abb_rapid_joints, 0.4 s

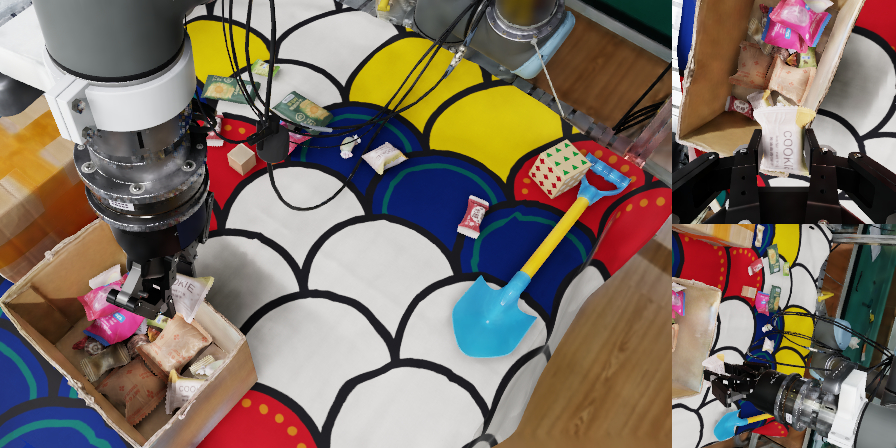R joints -3 -68 63 -92 -89 72, 694 81 213, 13 1 -99, -95 -29 -13, 39. Camera 784 327 744, -41 -28 -87, -62 79 4
MoveAbsJ [-3.1,-67.6,62.7,-92.3,-89.2,71.7], vmax, fine, tool0;
g_MoveTo 38.5;

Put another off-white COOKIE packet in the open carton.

MoveAbsJ [-3.9,-62.7,60.7,-96.7,-89.0,70.9], vmax, fine, tool0;
g_MoveTo 55.0;
